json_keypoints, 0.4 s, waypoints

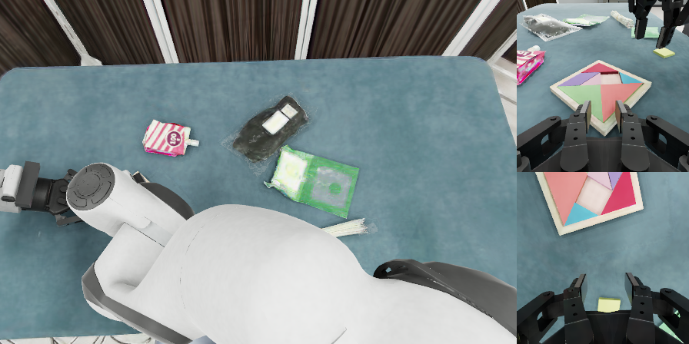R 378 215 61, 0 -3 -100, 63 -77 2, 44. L 453 380 27, 9 -89 -45, -100 -10 0, 29. Camera 241 -13 833, 37 4 -93, 10 -100 0
{"right": {"points": [378.2, 218.3, 181.0, 357.8, 239.6, 60.4, 398.6, 190.1, 61.8]}, "left": {"points": [442.4, 487.3, 80.5, 428.5, 377.9, 27.0, 477.7, 382.8, 27.1]}}

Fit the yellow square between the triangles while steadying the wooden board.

{"right": {"points": [333.3, 172.0, 170.6, 315.3, 197.6, 50.4, 352.0, 145.0, 50.8]}, "left": {"points": [439.3, 488.4, 72.8, 426.2, 379.4, 18.3, 475.4, 384.7, 18.3]}}
